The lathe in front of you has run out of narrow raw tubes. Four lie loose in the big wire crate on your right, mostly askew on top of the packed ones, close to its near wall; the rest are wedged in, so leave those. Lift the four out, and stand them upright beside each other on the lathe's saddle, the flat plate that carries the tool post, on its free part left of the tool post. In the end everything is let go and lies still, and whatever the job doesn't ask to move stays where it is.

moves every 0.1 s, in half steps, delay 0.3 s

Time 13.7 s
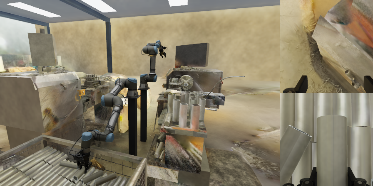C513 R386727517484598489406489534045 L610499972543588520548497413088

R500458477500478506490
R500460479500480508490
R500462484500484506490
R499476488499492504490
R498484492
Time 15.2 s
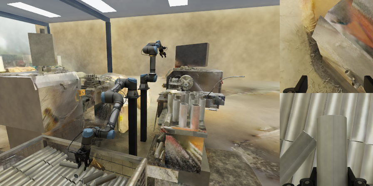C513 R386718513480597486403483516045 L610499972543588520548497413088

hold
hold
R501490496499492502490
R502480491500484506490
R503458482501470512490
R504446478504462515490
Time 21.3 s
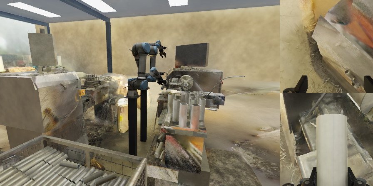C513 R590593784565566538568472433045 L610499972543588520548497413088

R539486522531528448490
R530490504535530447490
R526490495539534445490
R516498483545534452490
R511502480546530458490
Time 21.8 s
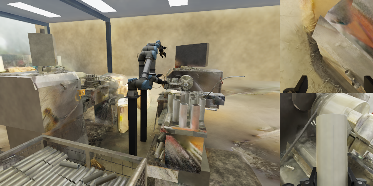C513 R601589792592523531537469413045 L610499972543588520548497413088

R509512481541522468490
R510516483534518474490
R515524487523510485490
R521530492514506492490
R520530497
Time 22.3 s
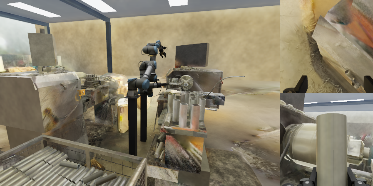C513 R604588788598484510510494401045 L610499972543588520548497413088

R516524500
R508514500
R504508501
R500504500
R500504500
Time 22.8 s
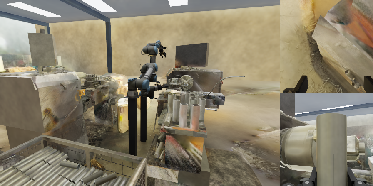C513 R607593787598480507507501400045 L610499972543588520548497413088

R500504500
R500504500
R500504500
hold
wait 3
R506508500
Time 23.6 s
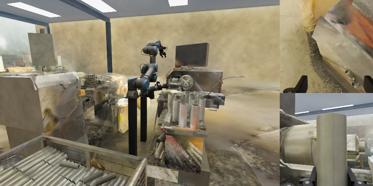C513 R607593787598480507507500400045 L610499972543588520548497413088

R513514501
R515520500
R511518501
R504516501
R502512499
R502506499
hold
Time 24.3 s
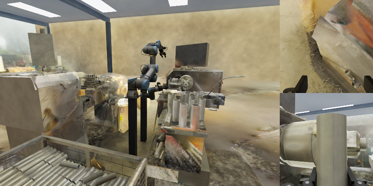C513 R610597787598480507507500400045 L610499972543588520548497413088

hold
hold
hold
R499500498501500502514
R499500498501500502511
R500500500499500502511
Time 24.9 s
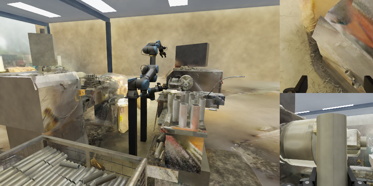C513 R610598787598480507507500400045 L610499972543588520548497413088

R500500500500500500509
hold
hold
hold
hold
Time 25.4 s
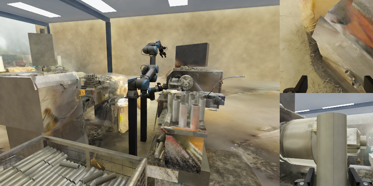C513 R610598787598481507507500400056 L610499972543588520548497413088

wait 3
R492488500
R485476500
R475468499
R470470498499500502500
R462476496493498510500
R460482497486496518500
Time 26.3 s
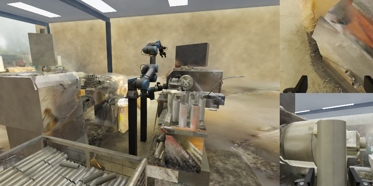C513 R608596787598481507507500400056 L610499972543588520548497413088

R466490497482496524500
R476492496478496525500
R484496494477498527500
R488498493477500527500
R490500494476502525500
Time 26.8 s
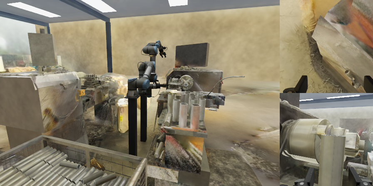C513 R600591786599495511510490401056 L610499972543588520548497413088

R490500493478502525500
R490500493478502525500
R490502493480502524500
R492502492480502524500
R492504492482502526500
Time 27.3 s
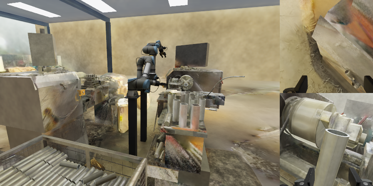C513 R597592785598519509514473405056 L610499972543588520548497413088

R489508491483502530500
R485510490484500533500
R475514478485500542500
R468514467486502547500
R451520443490504555500
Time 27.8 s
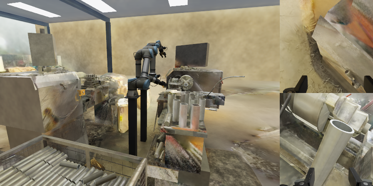C513 R595593783591541503520462410056 L610499972543588520548497413088

R438522428493506558500
R419530396498510567500
R410534378502514572500
R405534363507522569500
R410534363508526564500
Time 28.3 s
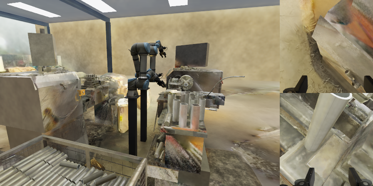C513 R582599769564577496534467412056 L610499972543588520548497413088

R411532361510532557500
R412532358509534554500
R412530358509538545500
R412532357506540544500
R414530358505544538500
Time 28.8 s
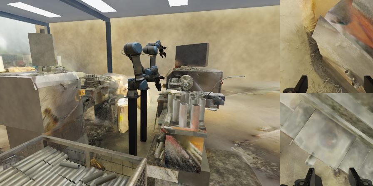C513 R561607737517598494525489404056 L610499972543588520548497413088

R416530357503546534500
R418530357500548529500
R414534356499548525500
R414534356496548522500
R414534358495548518500
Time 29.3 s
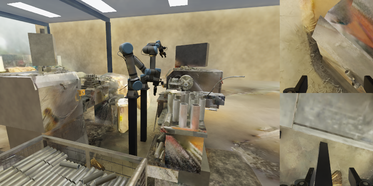C513 R541614704485599497493496400056 L610499972543588520548497413088

R412532358492548515500
R414532358489548511500
R412532358486548510500
R412532358486546508500
R410530359485546506500
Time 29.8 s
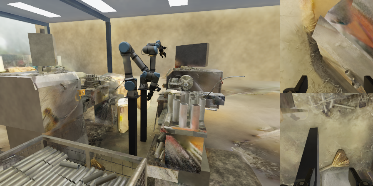C513 R521621672471596501456488411056 L610499972543588520548497413088

R410530359485546506500
R408530360483546505500
R409532361483544505500
R409534361481542505500
R409534361483540505500
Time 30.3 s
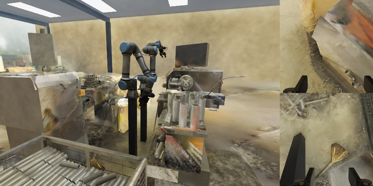C513 R501628639466594502428475435056 L610499972543588520548497413088

R409536361480540503500
R407536362482538501500
R407538362480538502500
R407538362482536501500
R409542361480536502500
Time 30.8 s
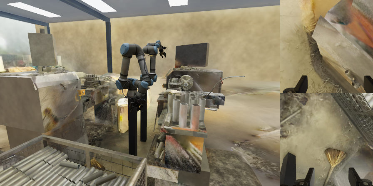C513 R482635610464593499414466463056 L610499972543588520548497413088

R409544361482534501500
R408546364479532500500
R408546366481532499500
R409550368481532499500
R411552367481530499500
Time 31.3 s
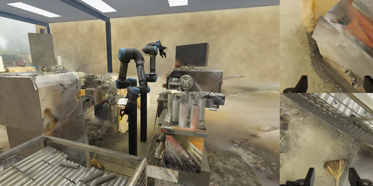C513 R460645575463593494407463497056 L610499972543588520548497413088

R409560370481528497500
R409562370480528495500
R410568374483528492500
R411572376483526492500
R414584385487524491500
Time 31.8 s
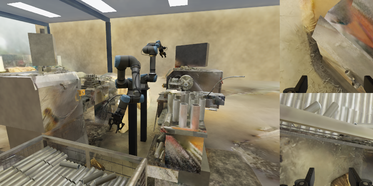C513 R439657544463592488409466524056 L610499972543588520548497413088

R415592391489524491500
R424608407494526485500
R427620419495526483500
R438640441500528477500
R444650456503528474500
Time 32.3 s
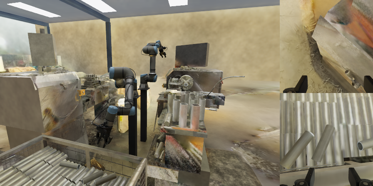C513 R420676517467593485414477545056 L610499972543588520548497413088

R461644480504526472500
R471632494505522474500
R483602505505518480500
R486582508503514487500
R493552510502510491500
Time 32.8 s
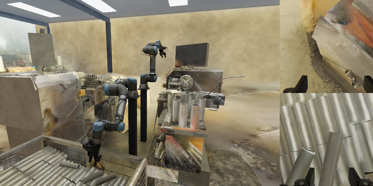C513 R409706507484598492422493562056 L610499972543588520548497413088

R494538510500506494500
R497518505
R499510504
R499504502
R499504504
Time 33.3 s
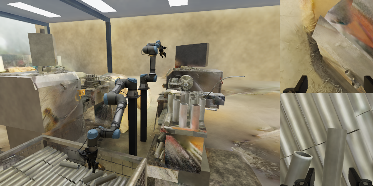C513 R407717508491599494426498568056 L610499972543588520548497413088

hold
hold
R499498496
hold
hold
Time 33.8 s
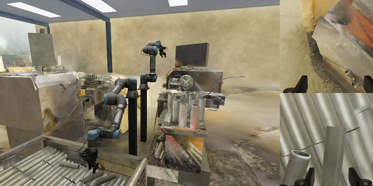C513 R407719509491599494426498568056 L610499972543588520548497413088

R500508506
R499506504
R499504502
R501502502
hold
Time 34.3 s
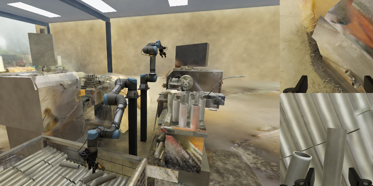C513 R407718508491599494427498568056 L610499972543588520548497413088

hold
R500492494
R501492496
R499494496
hold
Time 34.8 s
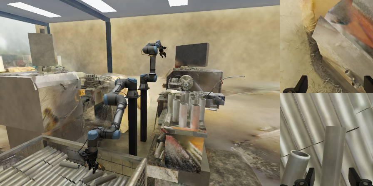C513 R407719509491599494427498568056 L610499972543588520548497413088

hold
R502508506
R502508506
R501506504
hold
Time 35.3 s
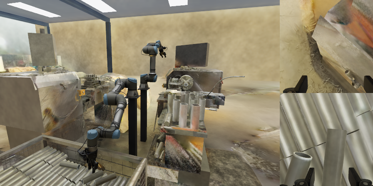C513 R407718508491599493427498568056 L610499972543588520548497413088

hold
hold
R499514502501504498500
R498528507501508496500
R497546513500514492500
R497554518497516490500
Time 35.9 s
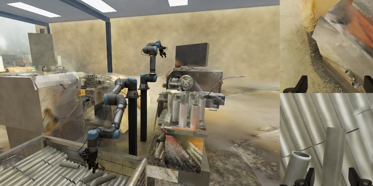C513 R407719508491599494427498568056 L610499972543588520548497413088

R497554511494512493500
R497550505491506496500
R497538497489502499500
R496530495490502501500
R496520495494502500500
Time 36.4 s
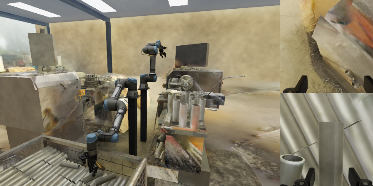C513 R407730511496599491433504574056 L610499972543588520548497413088

R499514496496500501500
R499506496
R499504498
hold
hold
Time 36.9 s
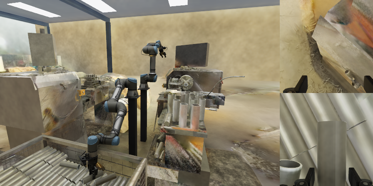C513 R406734510495599485433508574056 L610499972543588520548497413088

hold
R502500499500502500460
R502500499502502499460
R500500500502502499460
R500500500500500500460
R500500500502500499460
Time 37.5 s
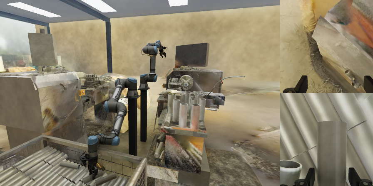C513 R406734510495599485434508575045 L610499972543588520548497413088

R500500500500500500460
R500490500504500499490
R499480498508500498490
R499470498510500497490
R497460490506500498490
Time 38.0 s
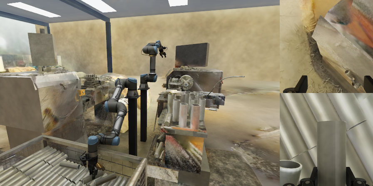C513 R406734510495599485434508575045 L610499972543588520548497413088

R497458488
R497462490502500499490
R497460490
R496454487
R494436473493500504490
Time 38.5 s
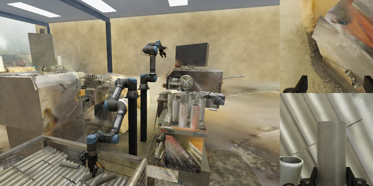C513 R407729511496600492434504575045 L610499972543588520548497413088

R494428462489498505490
R496432464489498505490
R500444469490498503490
R500468484
R498478486
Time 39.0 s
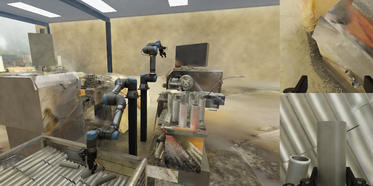C513 R406720508495599489433505574045 L610499972543588520548497413088

R497488490
R498490492
R499494496
R498492494
R498492494
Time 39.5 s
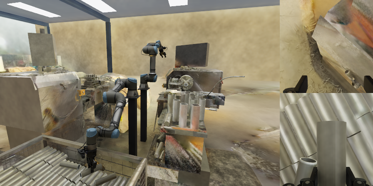C513 R406715505494599486433506574045 L610499972543588520548497413088

R498492494
R499496498
R499496498
hold
hold
hold
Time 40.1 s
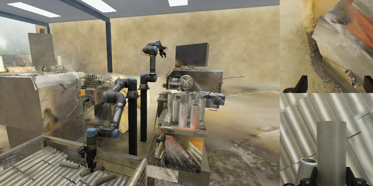C513 R406715505494599486433507574045 L610499972543588520548497413088

R502482493496506499490
R503466487494510500490
R509428474484520496490
R514404467480526495490
R524366468473534491490
R532346472471534492490
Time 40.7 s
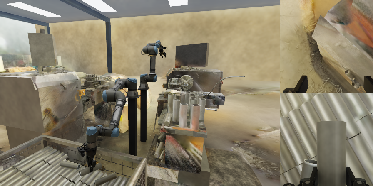C513 R406709503493598482437510577045 L610499972543588520548497413088

R546342500473528493490
R555350518478518496490
R568370556490504501490
R577380576497492503490
R585398601505480509490
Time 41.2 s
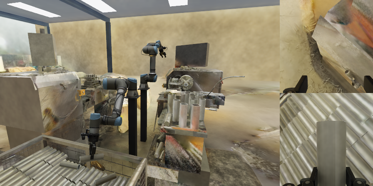C513 R414676500492593464457530585045 L610499972543588520548497413088

R587408610508474512490
R588424621513468515490
R589430624515466515490
R590438628516464514490
R591442632516464512490
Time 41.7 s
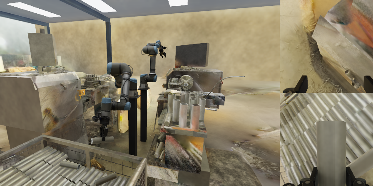C513 R433653522491593465444524579045 L610499972543588520548497413088

R590446635516462512490
R588450635518460512490
R590452637518458512490
R590454637518458512490
R591456639517458510490
